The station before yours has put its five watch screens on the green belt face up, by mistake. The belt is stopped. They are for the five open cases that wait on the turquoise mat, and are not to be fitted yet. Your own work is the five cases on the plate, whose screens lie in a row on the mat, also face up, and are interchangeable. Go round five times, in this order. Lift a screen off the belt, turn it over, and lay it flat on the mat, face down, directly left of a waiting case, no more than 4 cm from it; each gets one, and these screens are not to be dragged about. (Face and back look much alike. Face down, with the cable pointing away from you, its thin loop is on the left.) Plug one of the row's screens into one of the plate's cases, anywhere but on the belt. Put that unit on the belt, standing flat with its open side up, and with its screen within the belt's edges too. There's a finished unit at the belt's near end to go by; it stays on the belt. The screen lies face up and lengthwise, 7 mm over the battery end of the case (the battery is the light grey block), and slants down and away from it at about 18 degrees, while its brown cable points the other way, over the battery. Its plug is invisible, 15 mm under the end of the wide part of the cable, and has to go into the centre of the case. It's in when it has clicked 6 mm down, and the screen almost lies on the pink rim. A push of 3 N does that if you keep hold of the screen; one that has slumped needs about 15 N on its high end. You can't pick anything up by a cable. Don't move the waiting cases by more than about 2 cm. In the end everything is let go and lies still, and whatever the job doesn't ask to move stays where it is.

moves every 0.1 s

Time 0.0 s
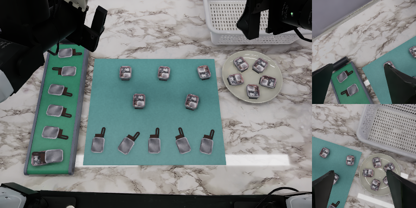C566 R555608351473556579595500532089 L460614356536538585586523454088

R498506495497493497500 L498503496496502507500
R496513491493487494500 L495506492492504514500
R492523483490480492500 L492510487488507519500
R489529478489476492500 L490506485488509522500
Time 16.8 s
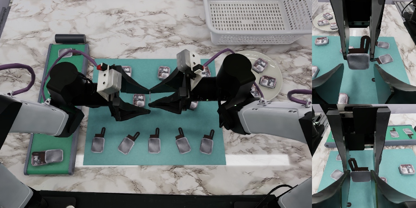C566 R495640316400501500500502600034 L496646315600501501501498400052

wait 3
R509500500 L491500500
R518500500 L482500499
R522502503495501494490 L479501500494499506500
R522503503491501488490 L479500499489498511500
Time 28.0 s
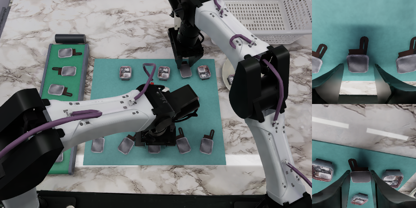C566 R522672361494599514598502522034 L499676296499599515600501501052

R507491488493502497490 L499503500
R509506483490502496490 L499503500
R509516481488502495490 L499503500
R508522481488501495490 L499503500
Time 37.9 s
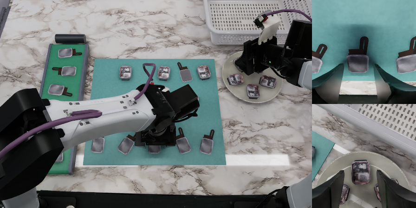C566 R568665363458557571586501550055 L499676296499599515600501501052

R499509501500495499500 L499503500
R500510501500497499500 L499503500
R500508502 L499503500
R500505503 L499503500
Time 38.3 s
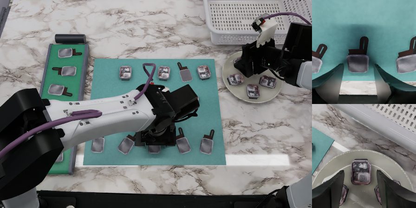C566 R568668363456557569585501553055 L499676296499599515600501501052

R499508503 L499503500
R499511501 L499503500
R499512500 L499503500
R499510499 L499503500
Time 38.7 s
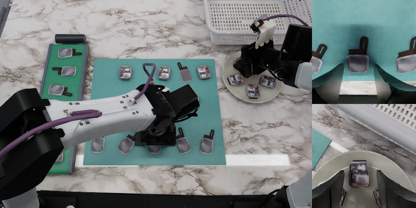C566 R568670363456557569585500553055 L499676296499599515600501501052

R499506500 L499503500
R499503500 L499503500
R499502500 L499503500
R499503500 L499503500
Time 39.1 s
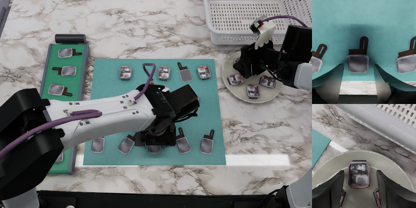C566 R568671363456557570585500553055 L499676296499599515600501501052

R499503499 L499503500
R499503499 L499503500
R500503499 L499503500
L499503500
L499503500
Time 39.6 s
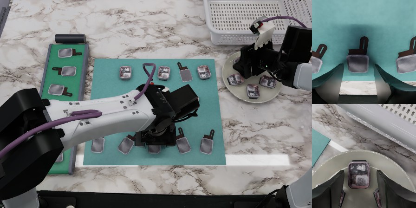C566 R568672363456557569585500553055 L499676296499599515600501501052

L499503500
L499503500
L499503500
R500499500500500500472 L499503500501499500473
R500499500500500500472 L499503500501499500473
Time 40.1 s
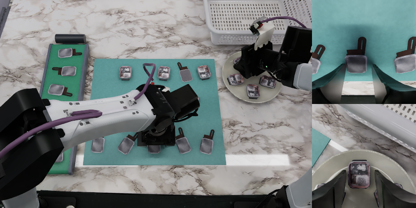C566 R568672363456557569585501553043 L500676296500599515600500501039

R500499500500500500480 L497503500501499501481
R500500500500500500491 L496503500500499502492
R500500500500500500491 L496503500500499502492
R500500500500500500491 L496503500500499502492
R500491500 L496494499
R500481500 L496485499
R498466499498504500490 L493468503505500502490
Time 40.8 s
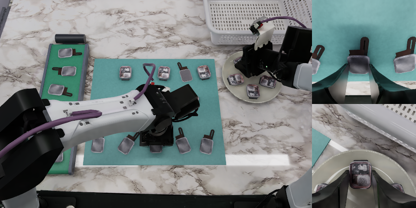C566 R568672363456558569585501553038 L500676296500599515600500501034

R497451499497509499490 L491452507510500502490
R487448497498512499490 L482448517513500501490
R476451496500514498490 L478448527515501498490
R466463490499514499490 L473456534515501497490
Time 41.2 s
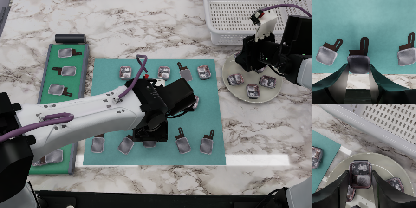C566 R563660362461559571588501548038 L494667300499597524600501502034

R474478490497512499490 L475470528511501499490
R477489487496514499490 L471481525510502501490
R479495486496516499490 L472485526511503501490
R472496483497516499490 L468484531512503500490
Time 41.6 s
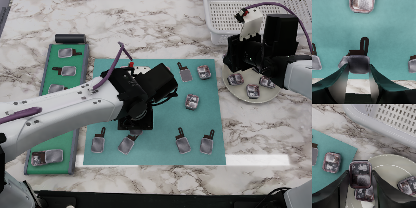C566 R554660358467563571591501541038 L485665307496595529600503502034

R475491487499513500490 L476481530512503498490
R476488489501514500490 L478480532513503497490
R478486490502517500490 L478481533514504498490
R472488487501518499490 L472482536515504498490
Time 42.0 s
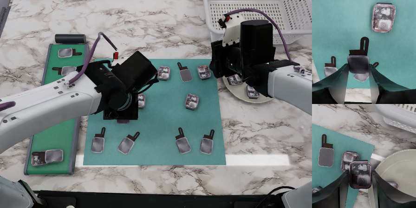C566 R543661354473566571594501534038 L476663315497593536600503502034

R476487490502515500490 L478481532513503498490
R476487490502516500490 L479480532511503498490
R478487491502518500490 L480480533509504498490
R473487489502519499490 L476481534507504498490
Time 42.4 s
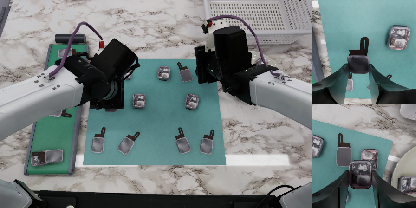C566 R533661349480567571596500527038 L466662324496591542600504502034

R464487487502518500490 L477482532506503497490
R463486490503519500490 L485482526505504496490
R467489493503520500490 L493481523505505495490
R468495491502521499490 L501481518505505495490
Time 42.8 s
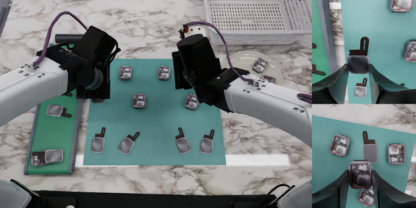C566 R519660344486567573598500518038 L458662329495591541600505502034

R469499489502521498490 L506481515506504495490
R470499489502521498490 L511481513506504495490
R478506492503518498490 L511481513506503495490
R488510496504515499490 L511481513506502495490
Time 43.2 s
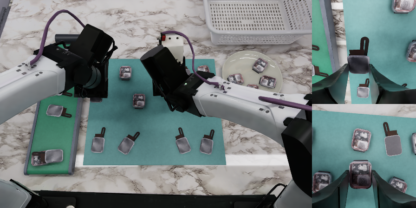C566 R506664339495568573600499508038 L457662330496591541600505500034

R497513499504512499490 L511481513506502495490
R499511502504510499490 L510482512506501496490
R498506503505508500490 L507486509505501497490
R498504503505506500490 L504491504503501498490
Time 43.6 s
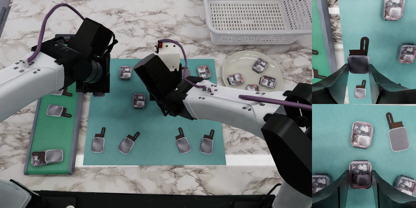C566 R506669338499569572600498503038 L459659333499589545600501500034

R499502503505505500490 L502495501
R501503504505505500490 L501497500
R502506503505505499490
R503507503505505499490
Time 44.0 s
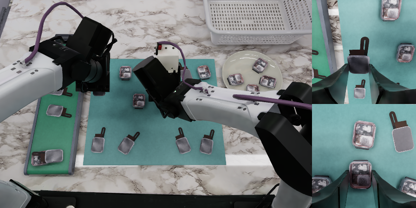C566 R505671338499569573600499503038 L460658333500589546600500499034

R503507502504505498490
R502503503504505499490
R502500503504505499490
R503500502504505499490
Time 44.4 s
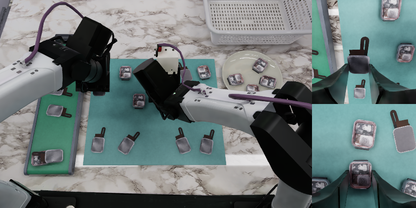C566 R505673339499568573600499503038 L460658333500589546600500499034

R503500502504505498490
R503500501503505498490
R503500501503505498490
R504500501503504498490
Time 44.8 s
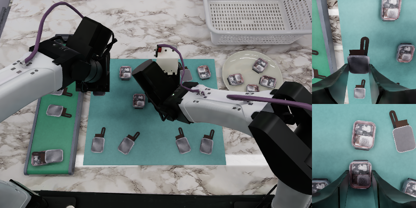C566 R505673339500567575600499501038 L460658333500589546600500499034

R503500501502503499490
R503500501
R503500501
R503500500
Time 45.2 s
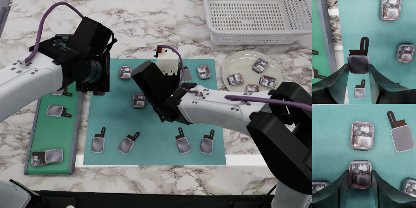C566 R505673339502565576600498498038 L460658333500589546600500499034

R502500500
hold
hold
hold
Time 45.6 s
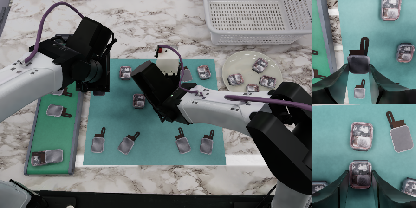C566 R505673339503565576600498498038 L460658333500589546600500499034

R501500499499499499515
R501500499499499499515
R501500499499499499513
hold
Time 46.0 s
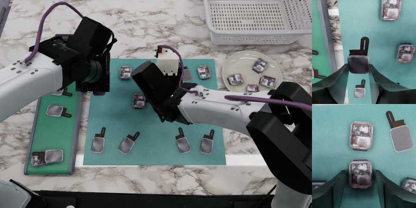C566 R505673339503565576600498498051 L460658333500589546600500499034

hold
hold
hold
R500495501
